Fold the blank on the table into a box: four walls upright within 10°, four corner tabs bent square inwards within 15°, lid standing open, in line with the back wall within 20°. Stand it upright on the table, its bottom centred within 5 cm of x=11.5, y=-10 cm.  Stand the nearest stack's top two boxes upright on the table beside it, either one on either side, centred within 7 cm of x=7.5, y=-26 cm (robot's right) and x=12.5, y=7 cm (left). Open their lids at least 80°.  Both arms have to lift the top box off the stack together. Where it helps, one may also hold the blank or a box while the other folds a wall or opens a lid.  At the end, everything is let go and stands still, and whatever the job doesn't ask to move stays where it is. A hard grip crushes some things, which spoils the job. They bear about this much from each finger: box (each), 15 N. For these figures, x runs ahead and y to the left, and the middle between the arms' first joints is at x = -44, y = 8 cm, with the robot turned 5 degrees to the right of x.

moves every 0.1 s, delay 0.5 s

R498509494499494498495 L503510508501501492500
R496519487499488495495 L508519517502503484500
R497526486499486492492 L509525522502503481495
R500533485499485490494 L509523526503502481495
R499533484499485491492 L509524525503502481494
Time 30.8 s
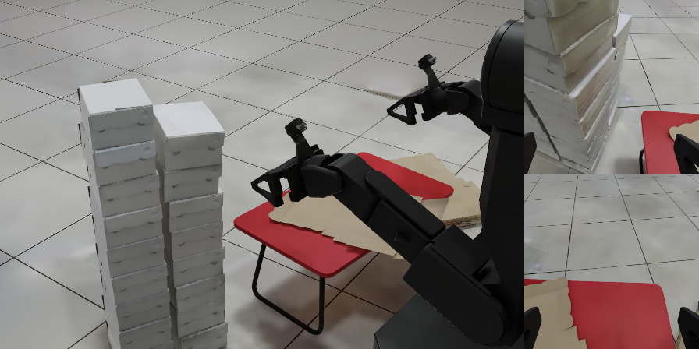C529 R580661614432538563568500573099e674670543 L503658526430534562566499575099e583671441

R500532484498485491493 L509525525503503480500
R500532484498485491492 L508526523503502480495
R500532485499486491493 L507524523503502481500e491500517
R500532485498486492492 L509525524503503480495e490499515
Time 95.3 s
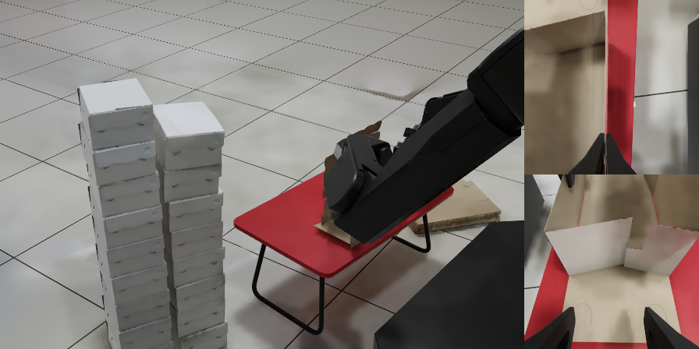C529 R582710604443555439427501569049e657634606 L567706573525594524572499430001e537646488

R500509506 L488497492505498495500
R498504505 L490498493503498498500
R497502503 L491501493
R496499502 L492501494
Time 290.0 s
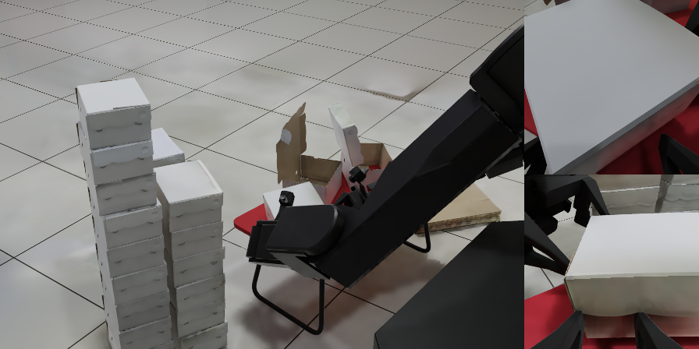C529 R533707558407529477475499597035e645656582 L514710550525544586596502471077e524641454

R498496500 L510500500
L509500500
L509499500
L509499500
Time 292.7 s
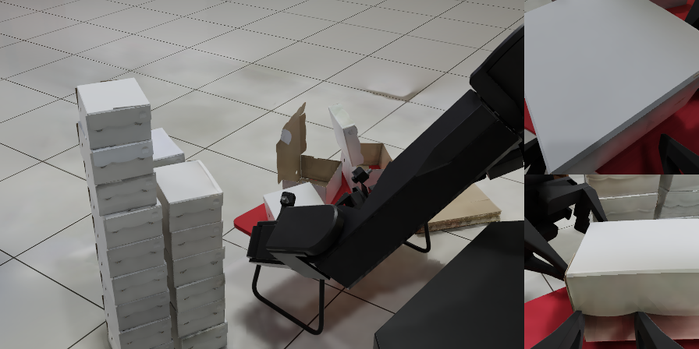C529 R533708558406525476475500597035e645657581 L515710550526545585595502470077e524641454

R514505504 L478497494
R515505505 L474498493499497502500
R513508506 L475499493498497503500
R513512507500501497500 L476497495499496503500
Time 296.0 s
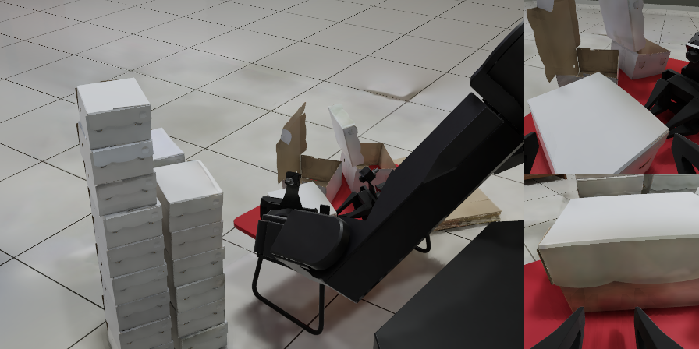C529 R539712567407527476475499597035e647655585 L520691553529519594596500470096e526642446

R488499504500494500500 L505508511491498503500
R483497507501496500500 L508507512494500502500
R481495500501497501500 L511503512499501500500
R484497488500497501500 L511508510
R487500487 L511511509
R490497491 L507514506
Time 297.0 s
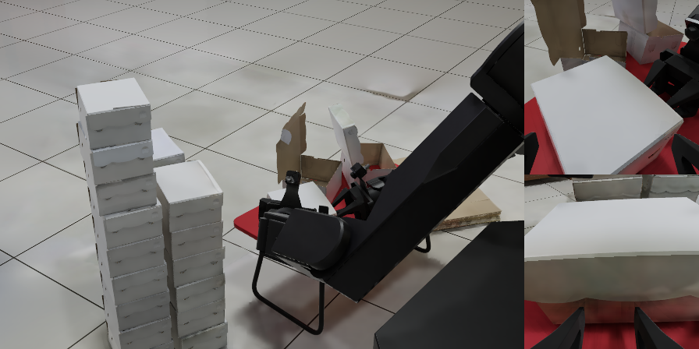C529 R535712570408527472471500596035e641652586 L519695554525529592597500474096e526643447

R494496493 L512509505
R495497494 L513509504
R498498497 L515510504
L516509504
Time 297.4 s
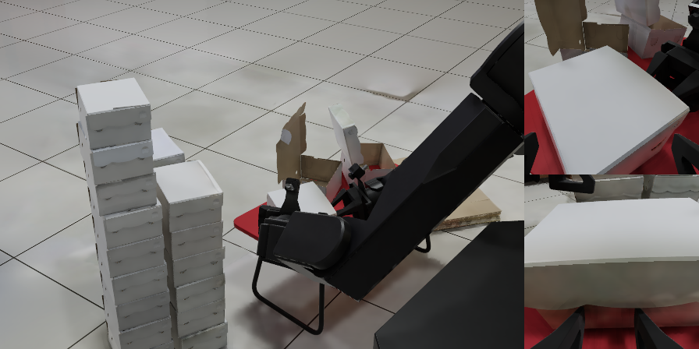C529 R534712570408527472471500596035e640652586 L518699554524529592597500475096e526643448

L517510503
L516509503
L515507504
L514505505
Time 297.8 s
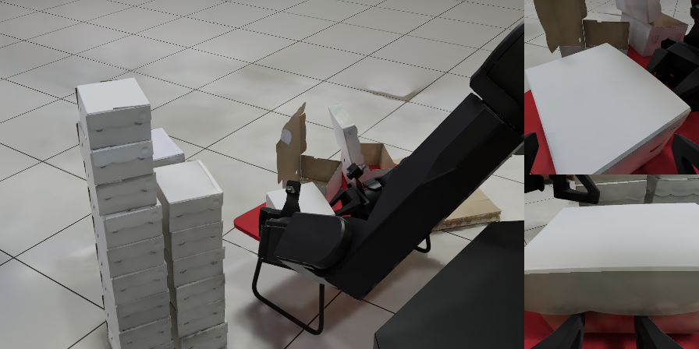C529 R533711568408527471470500595035e639652586 L519700554524529593597501475096e527644449

L514505505
L514505505
L512505504
L510506501
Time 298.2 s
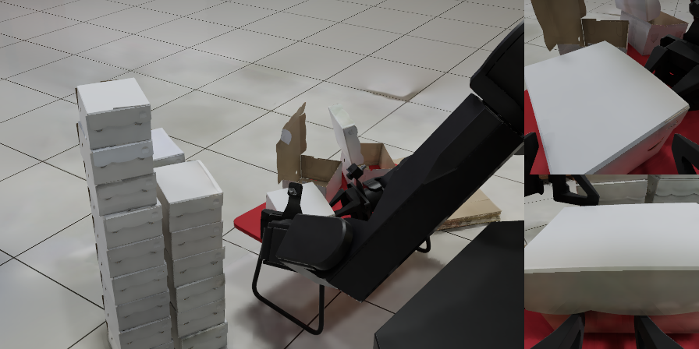C529 R533711568408527471470500595035e639652586 L519701554523529593597501475096e527644449

L509505501
L509505501
L508505501
L508505501
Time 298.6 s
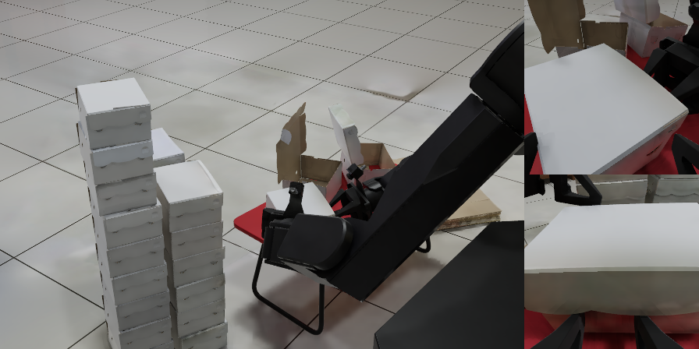C529 R533711568408527471470500595035e639652586 L520701555523528593597502475096e527645450

L508505501
L508505501
L508505501
L508505500
L508505500
L508505500
L508505500
R500498500 L509506500
R500495500 L510506500
R500493500 L511507500
R499490499 L512508500
R498488498 L512508499
R498487497 L512508498
R498486497498500502500 L511508497
R498486497498500503500 L510509496
R498485497498500503500 L510509496
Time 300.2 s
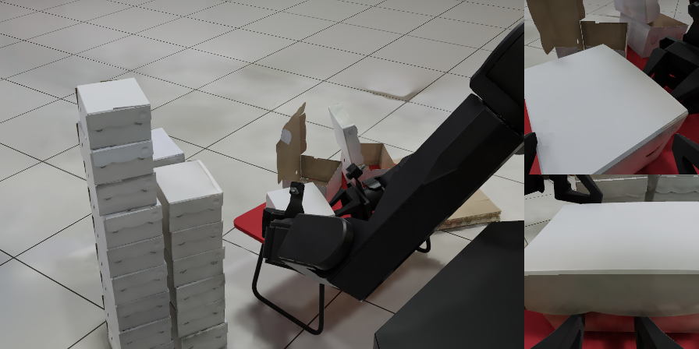C529 R533711568409529471470499595035e640652586 L520701555523528593597502475096e528645450

R498486497498500502500 L510509496
R498486497498501502500 L510508496
R498486496498501503500 L510509496
R498485495497500503500 L510508496
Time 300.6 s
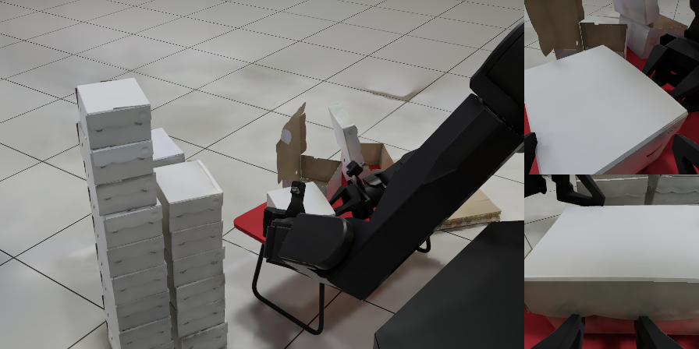C529 R533710569409530471469498595035e641651587 L521701556523527593597502475097e528645450

R498485496497500502500 L510508496
R498487497498500503500 L510508496
R498489497498500503500 L509508496
R498493497498500502500 L509508496
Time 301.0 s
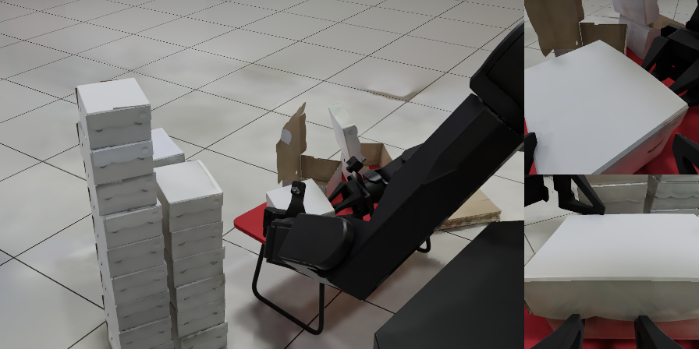C529 R533707569409531471469498595035e642651588 L521701556523527593597502475097e528645450

R498493497 L509508496
R499494497 L509508496
R499494496498501502500 L509508496
R498494497 L509508496
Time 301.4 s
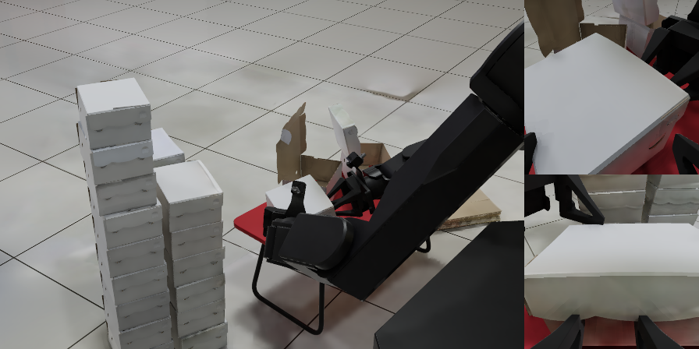C529 R533705569409530471469498595035e643651589 L521701556523527593597502475097e528645450

R498495497 L509508496
R499497498 L509508496
R499498497 L509508496
R499498498 L509508496
R499499498 L509508496
L509508496
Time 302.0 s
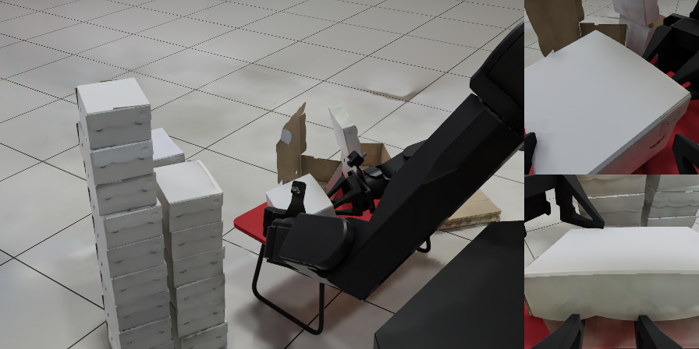C529 R533704569408529472470499595035e644651588 L521701556523527593597502475097e528645450

L509508496
R500504499 L509508496
R500508499500500499500 L509507497
R501513499501501497500 L509507497
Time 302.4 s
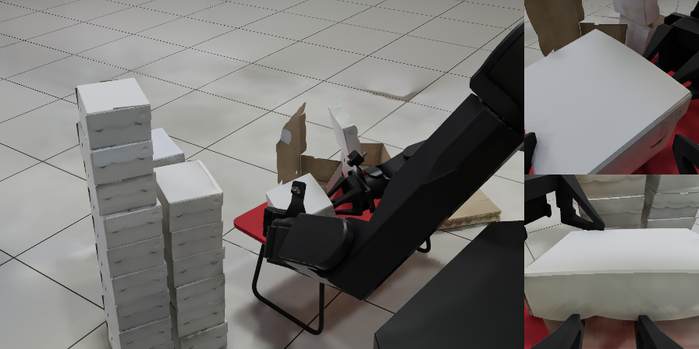C529 R533703569408528472470499595035e644651588 L521701556523527593597502475097e528645450

R501518499501502495500 L508507497
R500520500501502494500 L508506497
R498520499501502494500 L508506497
R498519499501502494500 L508506498
R497518498502503494507 L507507497
R495516498502503494507 L506507497
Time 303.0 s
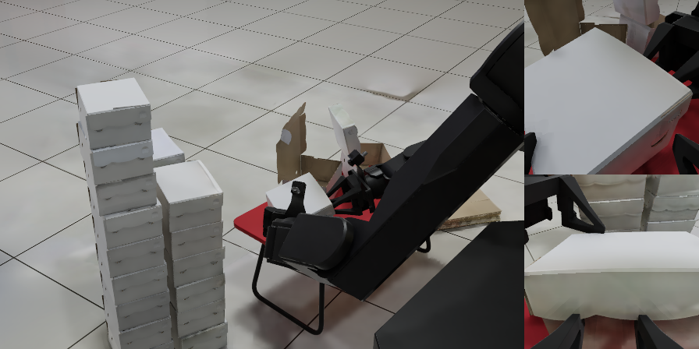C529 R533703569408527472470499595035e644651588 L521701556523527593597502475097e528645450

R495512496501501495505 L505507497
R494508495500501496500 L504507496
R491506495501502496500 L503506497
R492505495501502497500 L504507497
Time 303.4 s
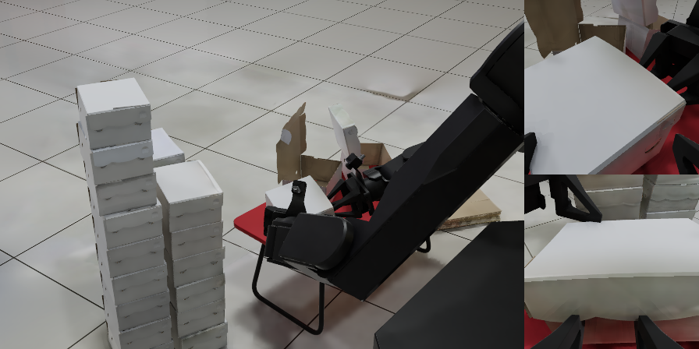C529 R533706569409532474472499596037e643652588 L521701556524527593597502475097e528645450

R493504494 L504506496
R495503494 L505506496
R495503494 L505507496
R495503494 L505506496
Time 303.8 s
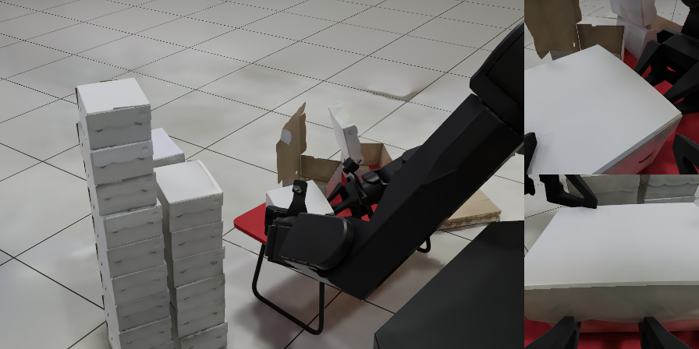C529 R532709569410537477475500597041e642652587 L522701556524527593597502474097e528645451

R495503494 L505506496
R495503494 L505506496
R495503494 L505506496
R495503494 L505506496
R495503494 L505506496
R495503494 L505506496
R495503494 L504506496
R495503494 L505506496
R495503494 L505506496
R493503493 L503506496
R491503492 L502506495
R490503491 L501507494
R489503490 L500507493
R490502490506499500500 L500507493
R491501492513499502500 L501507493
R493499489516498502500 L501507493
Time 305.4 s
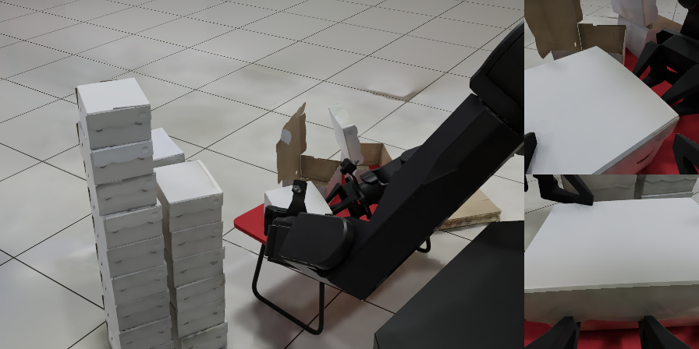C529 R532709570410538478476499597042e642653586 L521701556524527593597502475097e528645451

R495499487515498502500 L501507493
R497498485515498502500 L502507493
R497497486514498502500 L501507493
R498497485513498501505 L501506493
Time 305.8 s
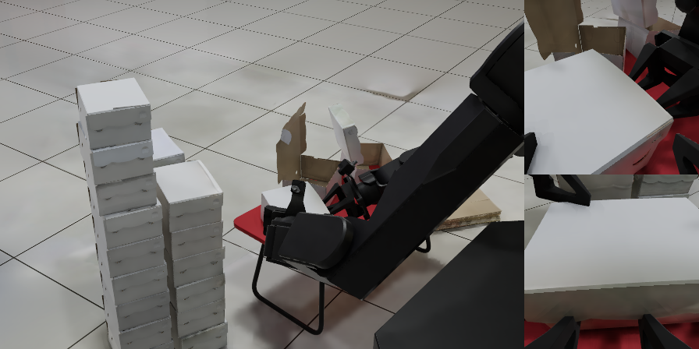C529 R530709570409538482478493597042e641653585 L521700556524527593597502474097e528645451

R498497485514498501505 L501506493
R498497484513498501507 L501506493
R498498484512498500505 L501506493
R498498484512498500506 L501506493
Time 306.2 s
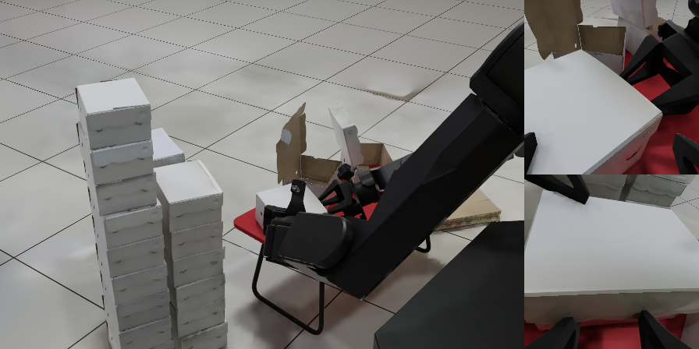C529 R529708572408539493481470593042e641653585 L521700556524527593597502474097e528645451

R498498483511498500505 L501505493
R497498483510499499506 L501505493
R497499484510500499505 L501505493
R497499484510500499507 L501505493
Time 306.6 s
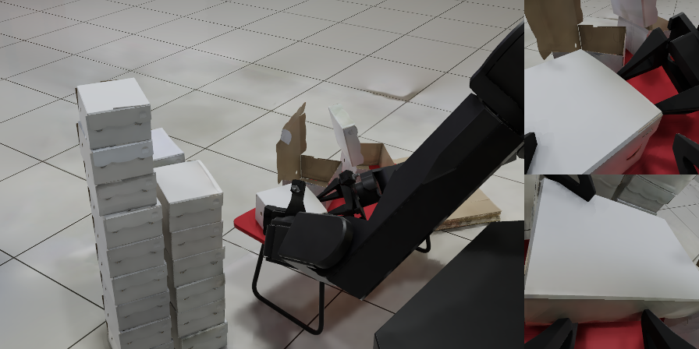C529 R529707572408539503483451586046e641654584 L521700556524527593597502474097e528645451

R497499484509500498505 L501505493
R496500484505499499500 L501505493
R496501484 L501505493
R496501485 L501505493
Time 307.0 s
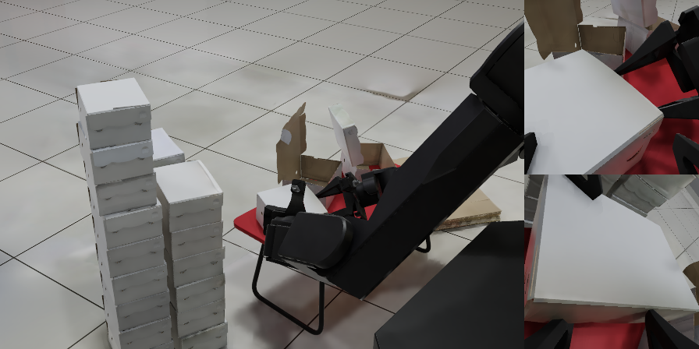C529 R529706572408538512484438577052e640654584 L521700556524527593597502474097e528645451

R496501485 L501505493
R496501485 L501505493
R496501485 L501505493
R496501485 L501505493
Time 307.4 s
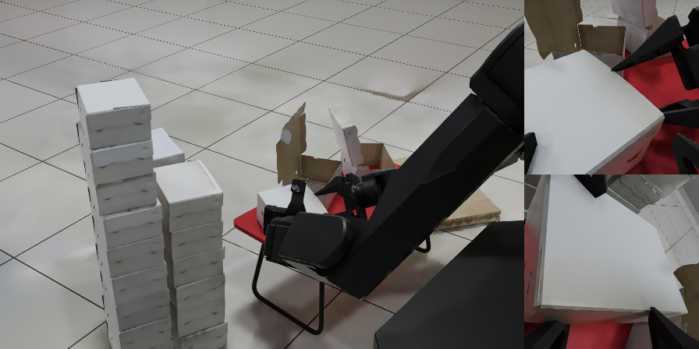C529 R529705572410539519485431570056e640654583 L521700556524527593597502474097e528645451

R496501485 L501505493
R496501485 L501505493
R496501485 L501505493
R496501485 L501505493
R496501485 L501505493
R496501485 L501505493
R502501489 L501505493
R508502492 L501505493
R513502496 L501505493
R516503503 L501505493
R513506506497493500495 L500505493
R510511505494488500495 L499506493
R509513510492489499492 L498499494
R506514517491492499495 L498493495
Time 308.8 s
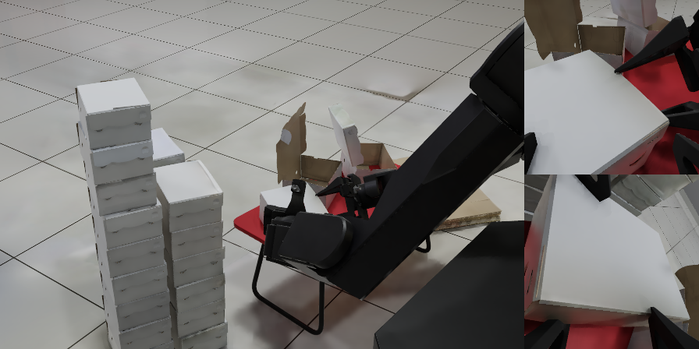C529 R530704570409538517485431571057e641654583 L521700556525527593597502474097e528645451

R505515518489495499493 L491490494499497500500
R505517519488498498500 L482487493501494501500
R505516519490500497500 L474488494502492502500
R504515520494502496500 L469488493502492502500
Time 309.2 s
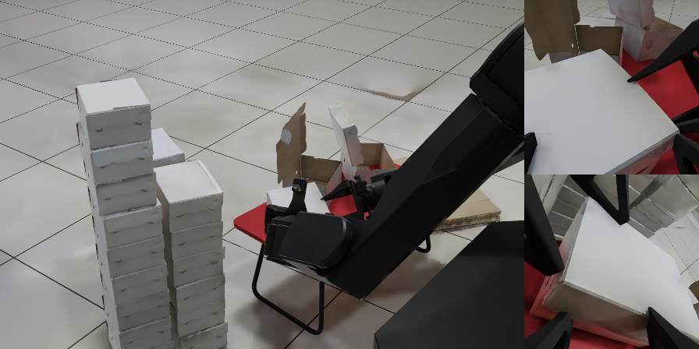C529 R533704565406535499477438575052e644653586 L522700557525528593596501473097e528645451

R503513519496502496500 L466489492501492502500
R502512516496501497500 L465489492501492503500
R502512516497502497500 L465488492501492503500
R502512516500503497500 L469488493501493503500
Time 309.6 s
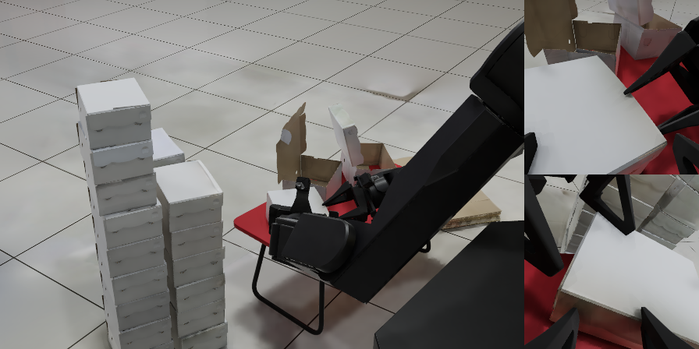C529 R534705564406530482469453583044e644651588 L524700556524530592597499475097e529646449

R503513514494501497500 L472488493502495503500
R503514513487500497500 L473489493502496503500
R502516518487502494495 L473489493501495503500
R502517520487503491495 L473489493501495503500
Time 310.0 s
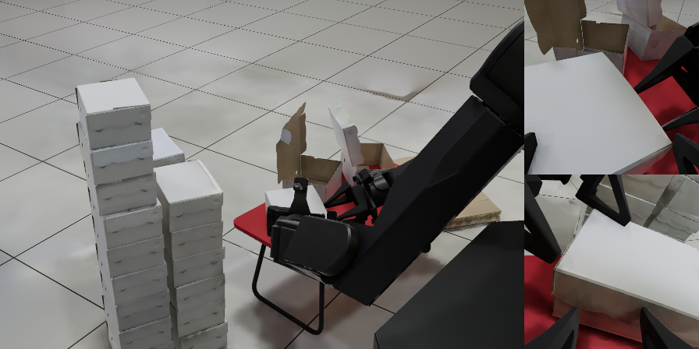C529 R534706565407529477467462586044e643651589 L522700556520530593598498479097e529646448

R502515518487503491500 L474488493501496503500
R502515517487503491500 L479490496501497502500
R503514516493503494500 L488491501502498501500
R503514517500503496500 L496495503
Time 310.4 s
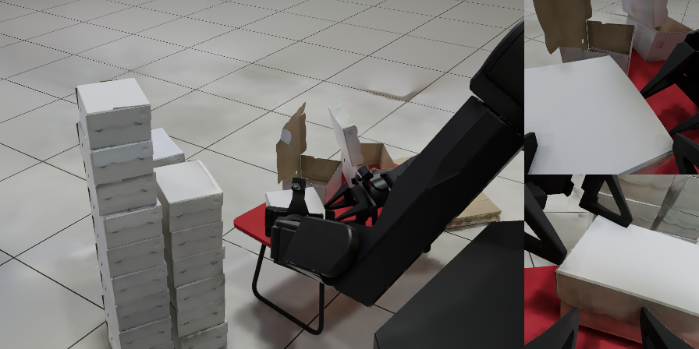C529 R534707564408525470464476590043e642651588 L521700556519529594598498481097e529646448

R504513515502502496500 L497495503
R503511513503502496500 L498497502
R503510513503502497500 L498497502
R503509511502502498500 L499498502
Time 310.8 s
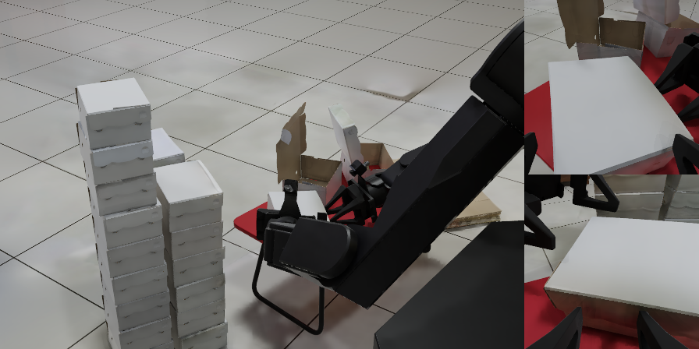C529 R534708565410525464463499593039e640650588 L516699553515531594599499484097e529645445

R503508510501502498500 L499498501
R502505506
R501502504
R500501503
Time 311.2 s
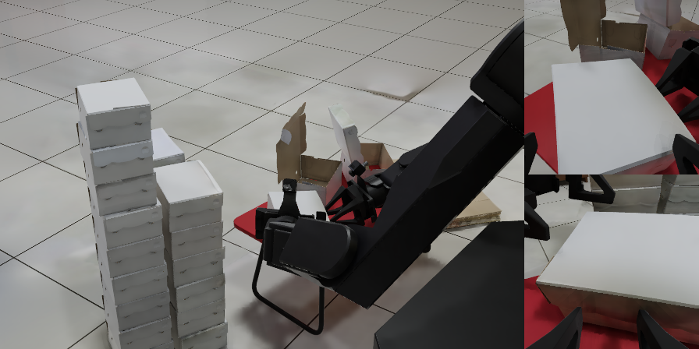C529 R534709566410526465463500593039e639650588 L515699553515530594599499485097e529645445

R500501502
hold
hold
hold
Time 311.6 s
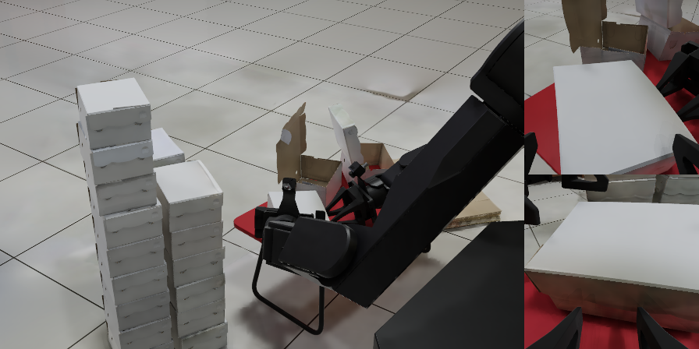C529 R535711568410528466465500594039e639650589 L515698553515530594599500485097e528645446

R506501498500508500500 L496503497500506501500
R511503497500516500500 L492506493500512501500
R515508481497511501500 L487519494497507501500
R516520475497504499500 L492530495496501500500
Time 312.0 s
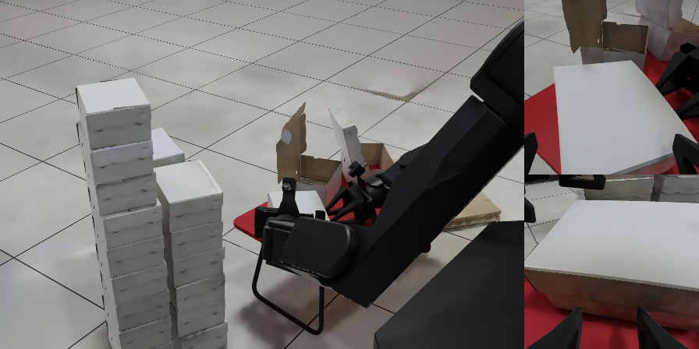C529 R535711569410528467465500594039e639650589 L515698553515530594599500485097e528645446

R507513488 L504534497497500499500
R502506493 L514536500497501498500
R497503493 L514524502498501499500
R494503494 L513516500497502499500
R490503494 L514509500498502499500
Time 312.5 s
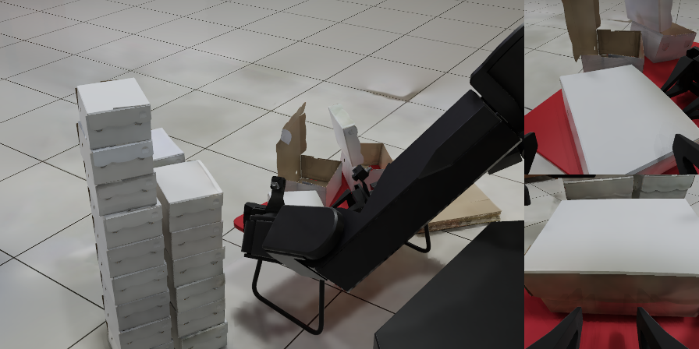C529 R536713568406528481480499598039e645655584 L510697553523527594597503476097e524641451

R488501495 L516508500498503500500
R491501496 L518507502499503499500
R495502495 L519506504500503499500
R499503496 L518507503
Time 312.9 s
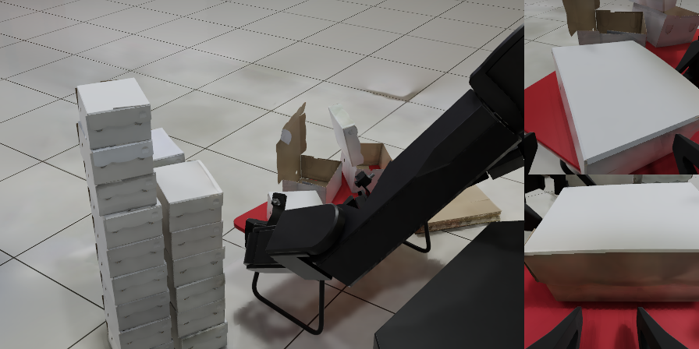C529 R537715567406529483482500598039e645656582 L511706552523528593597501476097e525642455

R498503496 L521508504499503499500
R497502495 L522507505499503499500
R497501495 L520506505500503499500
R497501494 L520506505500503499500
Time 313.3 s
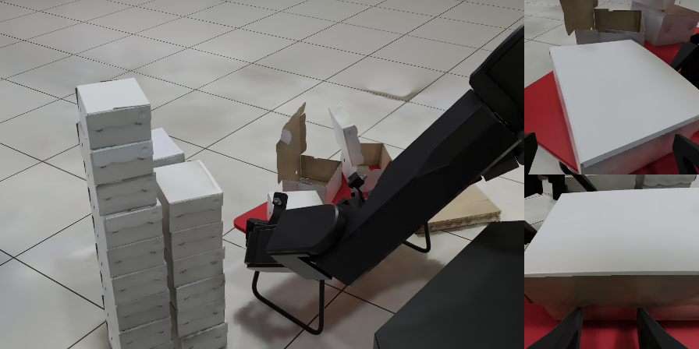C529 R533715566406528483482501598039e641656581 L512706552523529593597502475097e525642456

R497501495 L520507505500503499500
R497502495 L520506504500504499500
R498501496 L518507503499503498500
R500502498 L515506502499502499500
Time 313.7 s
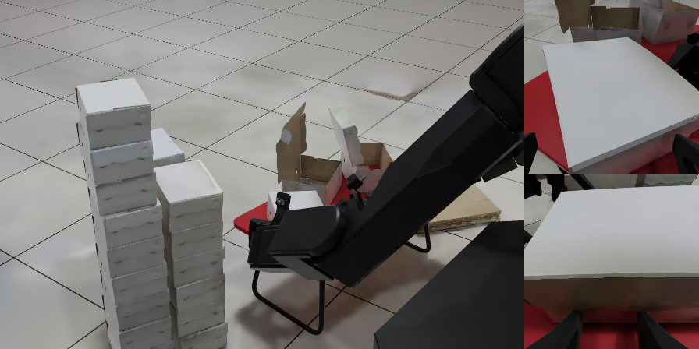C529 R532715565406529483482501598039e640656580 L514707553524529593597502475097e525643456

R500501497 L515506502
R500502497 L515505502500503498500
R500501497 L515505502500503498500
R500501497 L514506502
